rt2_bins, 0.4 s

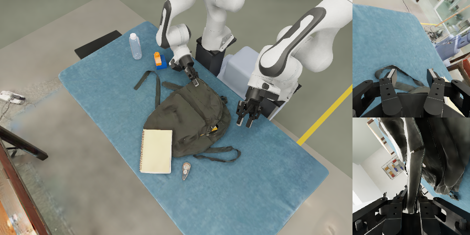R 347 -44 102, 29 93 -20, -64 3 -77, 10. L 403 300 215, 72 36 -60, 69 -46 56, 52. Camera 907 426 1093, -30 -35 -89, -75 66 0

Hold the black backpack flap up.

0 128 128 129 128 128 128 255 127 128 128 128 128 128 98
